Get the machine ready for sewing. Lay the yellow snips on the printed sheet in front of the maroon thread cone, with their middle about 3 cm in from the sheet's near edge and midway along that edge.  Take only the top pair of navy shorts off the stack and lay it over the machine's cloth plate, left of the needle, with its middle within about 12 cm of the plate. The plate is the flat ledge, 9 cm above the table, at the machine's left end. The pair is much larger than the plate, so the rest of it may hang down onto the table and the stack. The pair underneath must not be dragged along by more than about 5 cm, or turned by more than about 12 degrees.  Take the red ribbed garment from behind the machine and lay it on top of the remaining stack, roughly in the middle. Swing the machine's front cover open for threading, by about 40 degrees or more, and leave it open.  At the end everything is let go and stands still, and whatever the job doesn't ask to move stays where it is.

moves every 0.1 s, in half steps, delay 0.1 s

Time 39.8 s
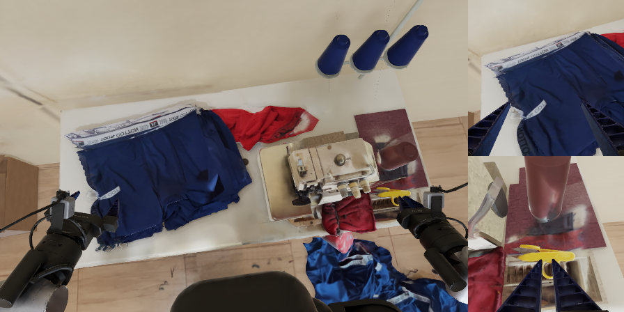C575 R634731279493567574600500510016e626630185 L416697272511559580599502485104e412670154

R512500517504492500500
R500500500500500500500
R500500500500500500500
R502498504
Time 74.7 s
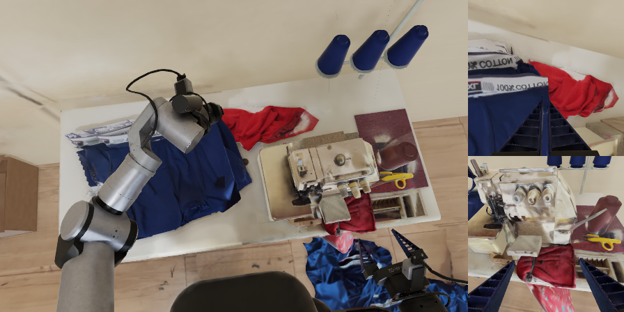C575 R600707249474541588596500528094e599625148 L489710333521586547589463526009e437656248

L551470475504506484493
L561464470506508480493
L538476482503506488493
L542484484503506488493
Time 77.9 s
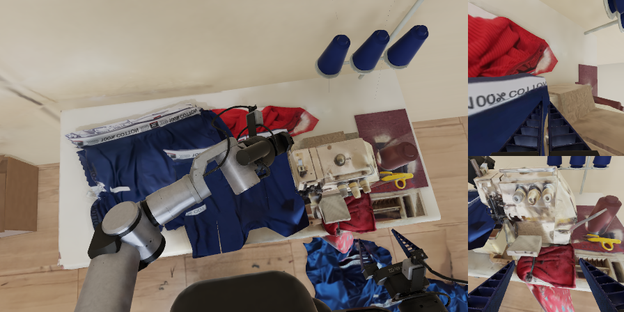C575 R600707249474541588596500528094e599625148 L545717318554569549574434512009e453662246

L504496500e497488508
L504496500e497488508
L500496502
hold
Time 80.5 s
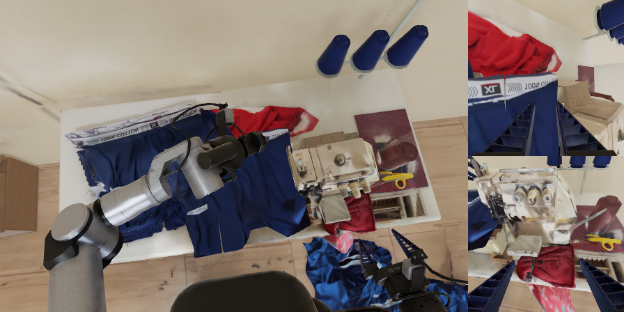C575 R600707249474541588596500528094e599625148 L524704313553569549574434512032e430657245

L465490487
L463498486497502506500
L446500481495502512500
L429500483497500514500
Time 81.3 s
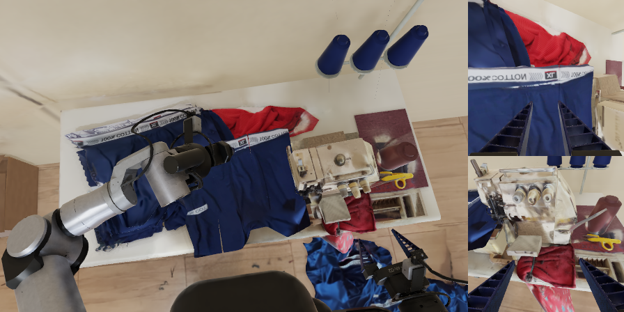C575 R600707249474541588596500528094e599625148 L499707304541580543585449514038e415652240

L435518486492502523500
L447516487494502522500
L445518487494502522500
L439520484492502523500
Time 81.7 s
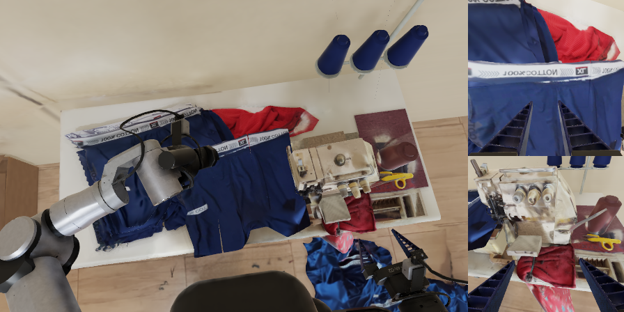C575 R600707249474541588596500528094e599625148 L486711301528588538592464516038e412649240

L443516486492502521500
L443516486494502522505
L441518486494502522505e496500498
L447518489494502520500e498504498
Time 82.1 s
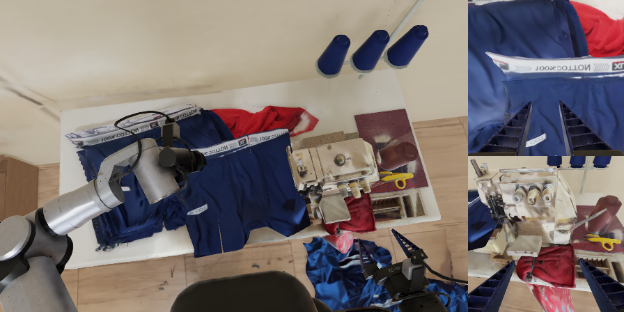C575 R600707249474541588596500528094e599625148 L474715297514594532597480516042e411647240

L470510495497500510500
L476506496497502510500
L471508493497502512500
L472508495497500510500
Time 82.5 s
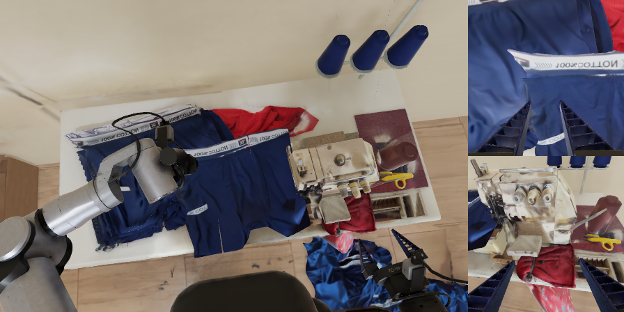C575 R600707249474541588596500528094e599625148 L466718295505596528598490516043e410647239

L476506498497502508500
L482504500499502508500
L486502499
L488502499500500504500
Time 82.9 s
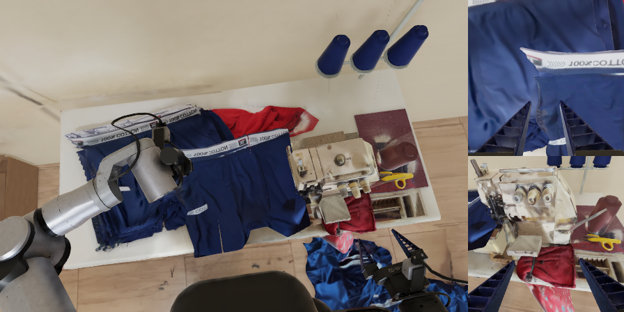C575 R600707249474541588596500528094e599625148 L462719294500596527599496515043e410646240

L490502499
L490502499498500504500
L490502499
L492502499500500504500
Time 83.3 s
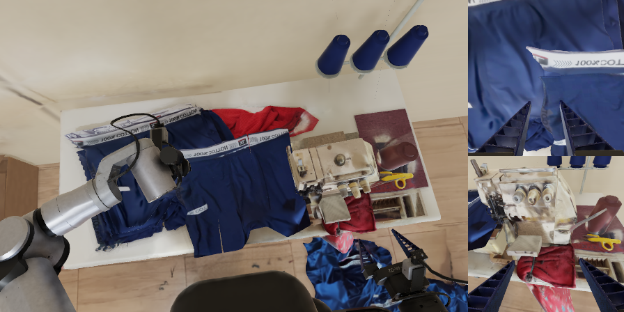C575 R600707249474541588596500528094e599625148 L460720294497597525599499516043e410646239

L496500500
hold
L502498504
L502498504
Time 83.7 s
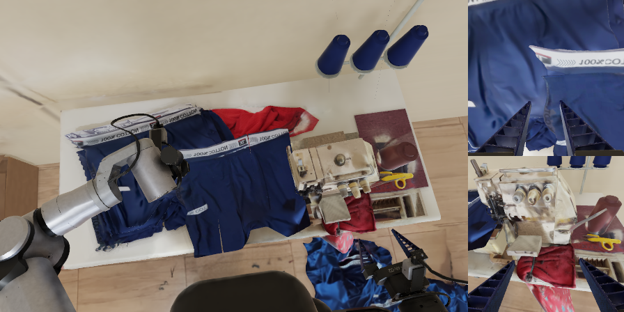C575 R600707249474541588596500528094e599625148 L459720293496597525599500516043e410646239

L502498504
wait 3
L498504500
L498508500
L498512498
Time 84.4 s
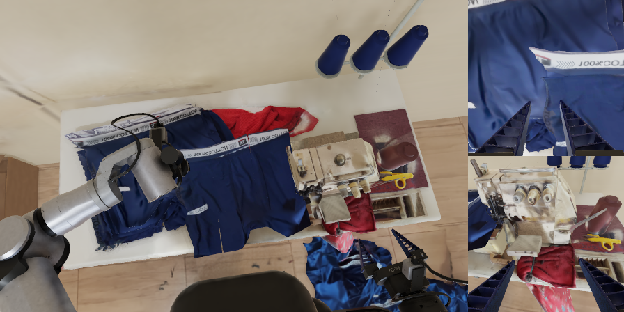C575 R600707249474541588596500528094e599625148 L459720294496597526599500516043e410646240

L498512498
L498512498
L498512498
L498512498
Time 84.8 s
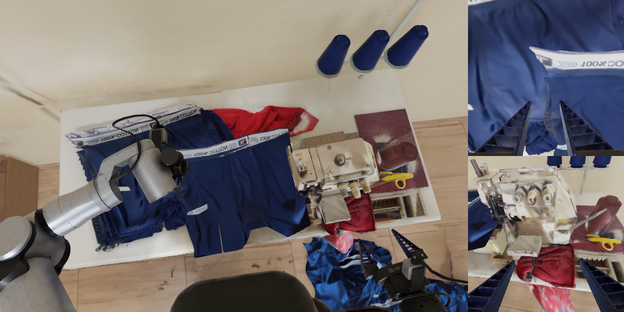C575 R600707249474541588596500528094e599625148 L458722294496597526599500516043e410647239

L498510498
L498510498
L500512498
L500512498
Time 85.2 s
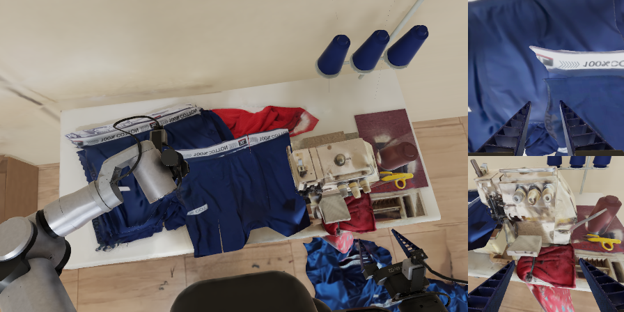C575 R600707249474541588596500528094e599625148 L458724294496597526599500516043e410648239

L500512498
L500512498
L500512498
L498512498
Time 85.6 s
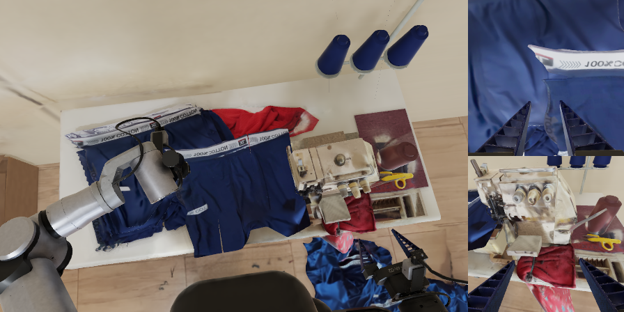C575 R600707249474541588596500528094e599625148 L458726294496597526599500516043e410649239

L498512498
L500512498
L500512498
L500514498
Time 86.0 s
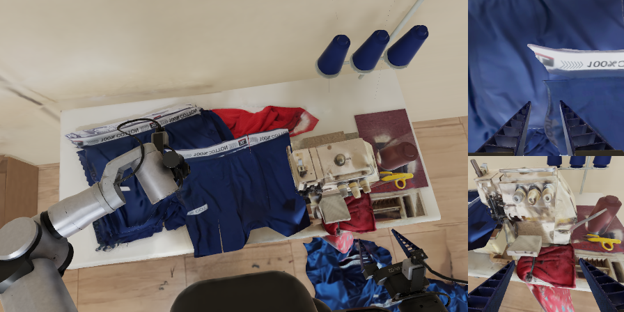C575 R600707249474541588596500528094e599625148 L458728294496597526599500516043e411649238

L500514498
L500512498
L500512498
L500512498
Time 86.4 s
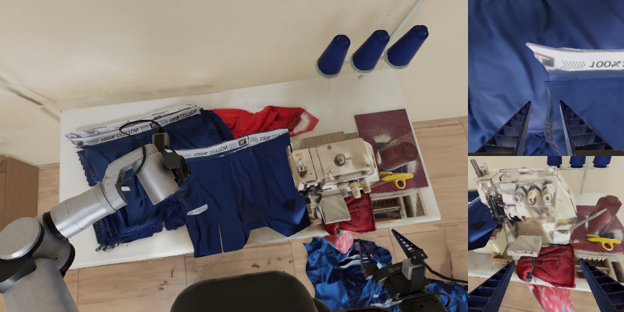C575 R600707249474541588596500528094e599625148 L458730294496597526599500516043e411650238

L500512498
L498512498
L500512498
L500512498
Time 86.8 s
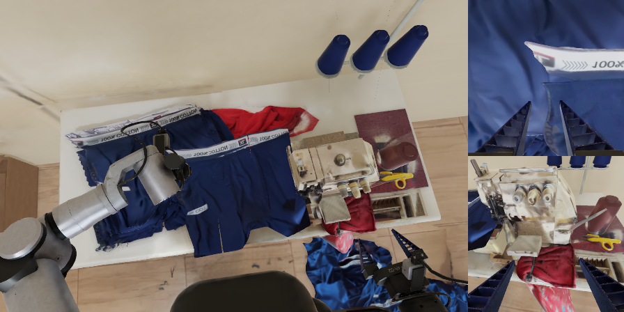C575 R600707249474541588596500528094e599625148 L458732294496597526599500516043e411651238

L500512498
L498514496
L500500500
L500500500
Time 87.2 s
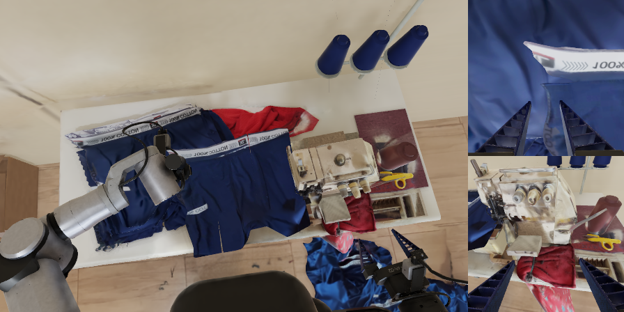C575 R600707249474541588596500528094e599625148 L458733294496596526599500516043e412652238

hold
hold
L500502498500500500460
L500502498500500500460
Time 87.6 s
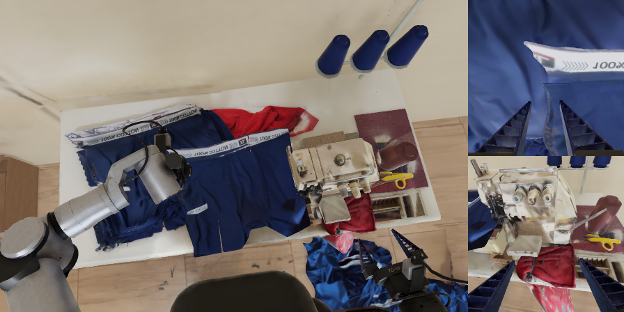C575 R600707249474541588596500528094e599625148 L459733294496596526599500516036e412652238

L496504496500500500473
L498504496500500500491
L498504496498500500491
L498504496498500500491
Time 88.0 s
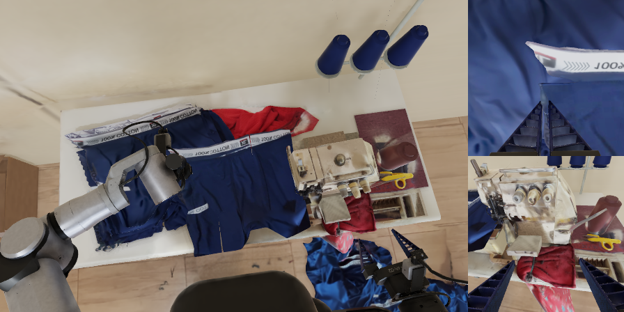C575 R600707249474541588596500528094e599625148 L458733295496596527599500515010e412652238

L498504496
L498502496
L498502496
L498504496
L498504496
L498502496
L498502496
L498504496
L518494498
L536484501
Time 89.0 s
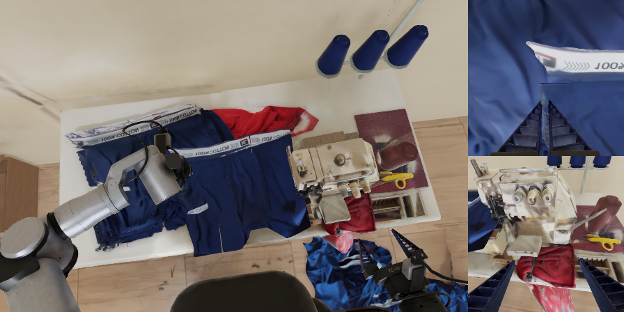C575 R600707249474541588596500528094e599625148 L459733295496596526599500516010e413652239

L560486504
L568494507
L574498505
L580498502
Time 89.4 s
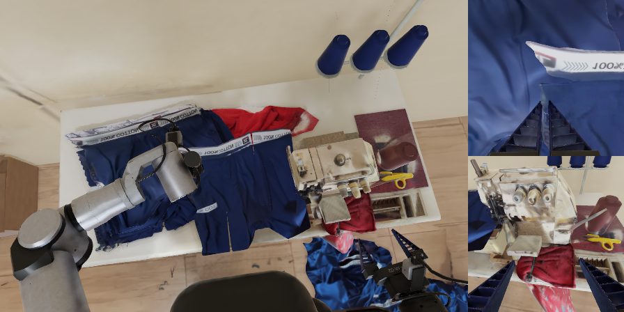C575 R600707249474541588596500528094e599625148 L467732296493596526598503517010e420653243

L568498499501504494491
L563500496501504494491
L555502495e534516505
L549502495e530516503
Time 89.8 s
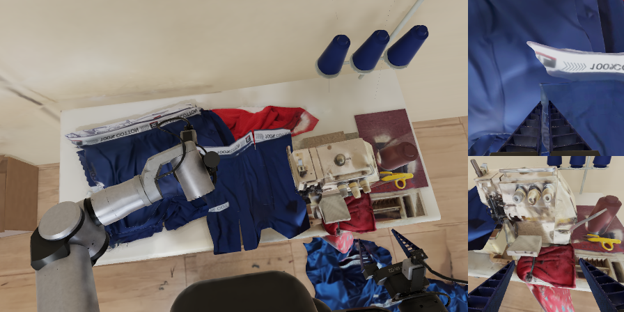C575 R600707249474541588596500528094e599625148 L477731297493596527599502517010e427654246

L535504491
L529504493
L529504493
L529504493
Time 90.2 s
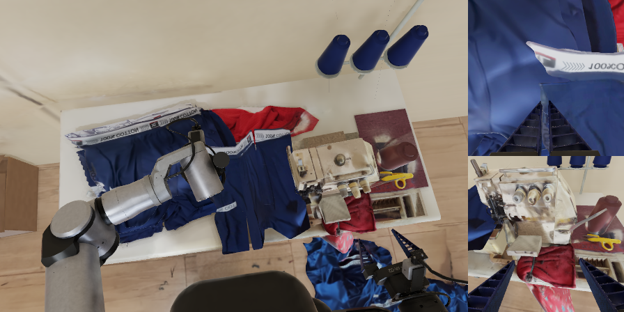C575 R600707249474541588596500528094e599625148 L482732297494596527599502517010e431656247

L525504492
L525504492
L525502492
L523502492
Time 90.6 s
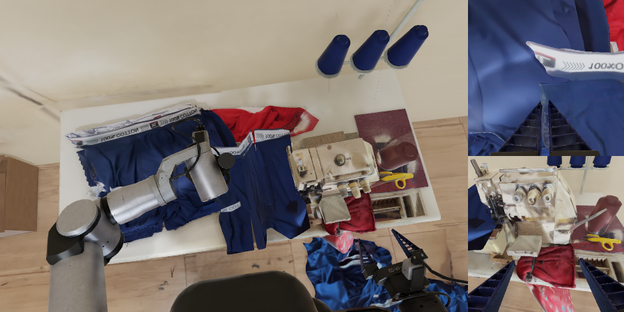C575 R600707249474541588596500528094e599625148 L485732297494596527599501517010e434656247

L519504494
L515504493
L511502495
L509500495
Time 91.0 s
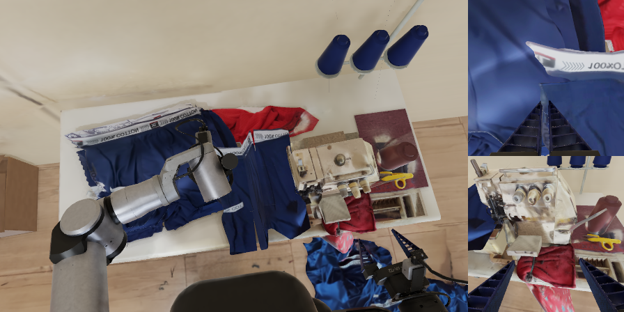C575 R600707249474541588596500528094e599625148 L487732296495596527599501517010e435656247

L509500495
L509502495
L507502495
L504500496
L502500496
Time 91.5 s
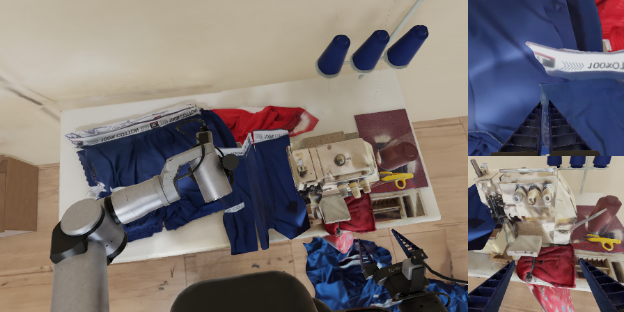C575 R600707249474541588596500528094e599625148 L488732296495596527599500516010e435656247

L502500496
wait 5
L500502498498500500520
L500502498500500500519
L498500504502498500513
L493498505
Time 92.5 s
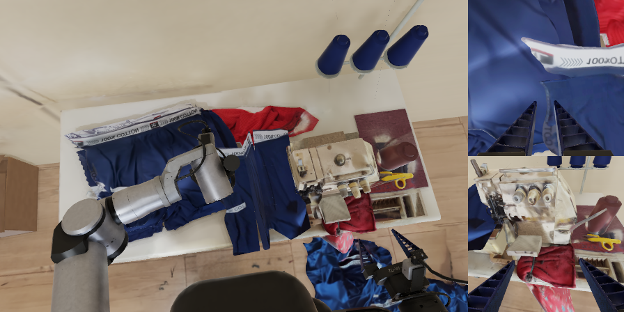C575 R600707249474541588596500528094e599625148 L489733295496597526599500515027e436657247

L493498505
L496498504
hold
L498474504
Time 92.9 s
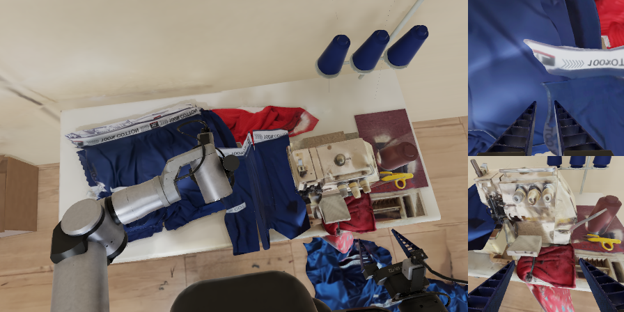C575 R600707249474541588596500528094e599625148 L488732295496596526599500516028e435656248

L496450504
L498436520504508502500
L499438530506516505500
L497452548511522507500
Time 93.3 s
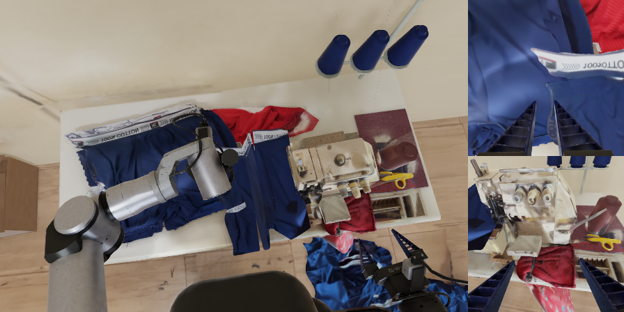C575 R600707249474541588596500528094e599625148 L487723298495596527599501512028e434652249

L494470558515528510500
L492480562515530512507
L490482559515530512507
L494486560517530510506
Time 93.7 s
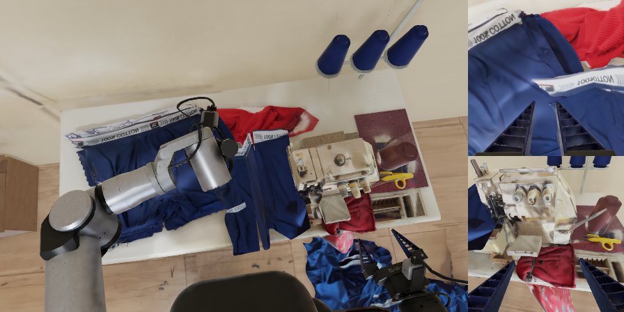C575 R600707249474541588596500528094e599625148 L486717309496592538599508491033e435647251

L496492558515532510500
L499498554515532512500
L499502554517530510500
L503512551515530508500
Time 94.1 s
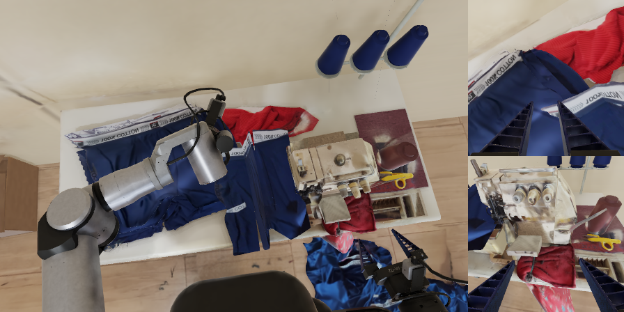C575 R600707249474541588596500528094e599625148 L487715321500587549594517470037e435645252

L503516551515530508500
L506524545515530508500
L508528543515530508500
L510534541515530508505
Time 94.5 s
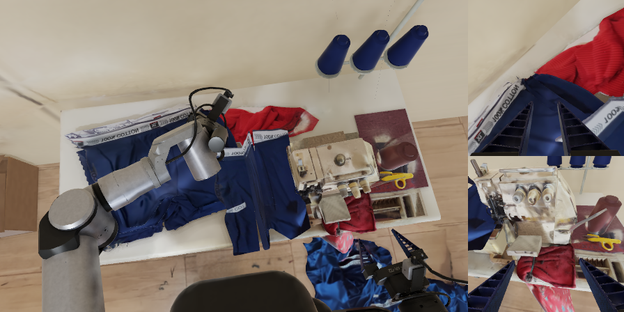C575 R600707249474541588596500528094e599625148 L488718332508580559583527452037e435647251

L510534541515530508505e509528491
L511534535513528507500e511528491
L509528531512522503500
L505520527510518503500
